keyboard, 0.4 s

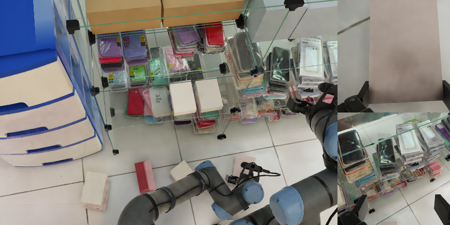R 442 863 395, 20 75 64, 95 0 -30, 88. L 378 1478 297, 11 93 34, 96 -1 -28, 87. Camera 1527, 3 92 39, 100 -4 0

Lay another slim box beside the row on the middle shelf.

L> d4 w14 i3 l1 x17
